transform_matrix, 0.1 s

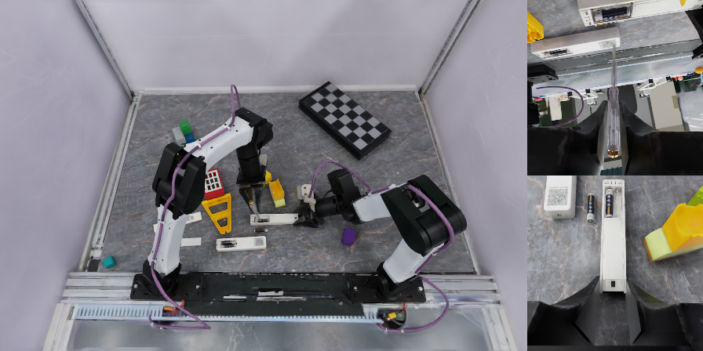R 209 -61 22, -3 90 -44, 100 3 0, 29. L 202 58 129, -54 -15 -83, 1 -99 16, 13. Camera -161 7 953, 49 3 -87, 1 -100 -3
right matrix: -0.009 1.000 -0.026 0.209 0.438 0.028 0.899 -0.061 0.899 -0.003 -0.438 0.022; gripper: 0.029
left matrix: 0.844 0.012 -0.536 0.202 -0.078 -0.986 -0.145 0.058 -0.530 0.165 -0.832 0.129; gripper: 0.013

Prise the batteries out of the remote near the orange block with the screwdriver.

right matrix: 0.009 1.000 -0.015 0.212 0.450 0.009 0.893 -0.062 0.893 -0.015 -0.450 0.021; gripper: 0.018
left matrix: 0.884 0.007 -0.467 0.205 -0.072 -0.986 -0.151 0.055 -0.461 0.167 -0.871 0.131; gripper: 0.000
